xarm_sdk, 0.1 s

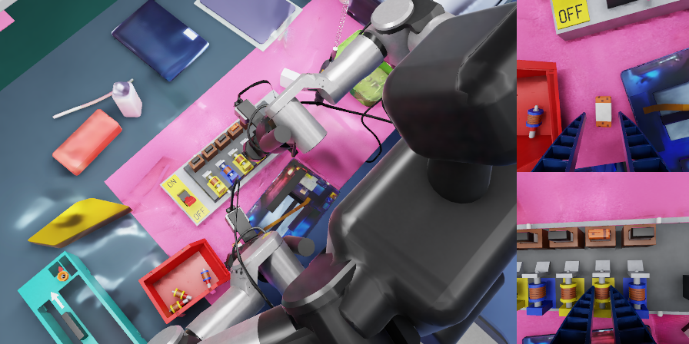R 373 -14 68, 36 7 -93, -6 -99 -9, 18. L 220 191 34, 39 1 -92, -21 -97 -10, 42. Camera 62 298 1150, 23 -24 -94, -73 -69 0
right.set_servo_cartesian([373.3, -14.1, 68.4, -174.2, -20.5, -5.4])
right.set_gripper_position(153)
left.set_servo_cartesian([219.7, 191.2, 34.3, -173.5, -21.9, -14.7])
left.set_gripper_position(347)

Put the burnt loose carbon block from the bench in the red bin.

right.set_servo_cartesian([373.3, -14.0, 68.4, -174.2, -20.5, -5.3])
right.set_gripper_position(0)
left.set_servo_cartesian([220.7, 190.9, 27.5, -173.8, -21.9, -14.3])
left.set_gripper_position(348)
